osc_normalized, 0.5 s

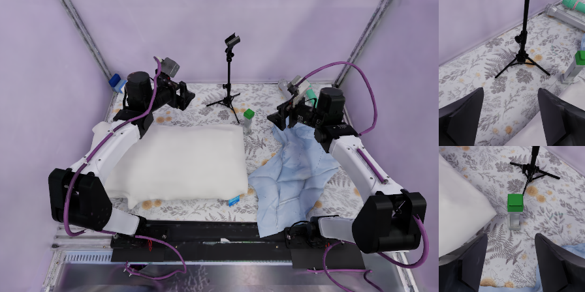R 377 -169 239, 64 71 -28, 74 -67 0, 56. L 444 144 279, 78 -59 -21, -61 -80 0, 61. Camera -120 9 855, 51 2 -86, 1 -100 -2

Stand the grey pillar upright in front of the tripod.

[-0.004, -0.004, -0.005, -0.003, 0.006, -0.001, -0.25, 0.000, 0.000, 0.000, 0.000, 0.000, 0.000, -0.39]
